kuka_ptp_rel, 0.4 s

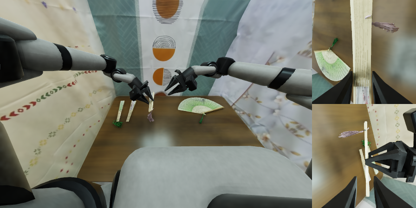R joints -58 59 -53 -111 9 -48 -56, 395 -3 278, -21 76 -61, 27 65 71, 24. L joints -90 46 -94 -79 -5 -69 -29, 395 86 216, -25 -61 -75, -20 79 -57, 27. Torso joints 552. Base. Camera 63 58 533, 70 0 -72, -1 -100 0

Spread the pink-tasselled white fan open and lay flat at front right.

R: PTP_REL {A1 0.44, A2 -2.01, A3 0.26, A4 1.13, A5 -0.65, A6 0.00, A7 0.00}
R: GRIP(24.4)
L: PTP_REL {A1 -1.43, A2 0.03, A3 -1.13, A4 -1.82, A5 2.56, A6 0.80, A7 0.00}
L: GRIP(0.0)
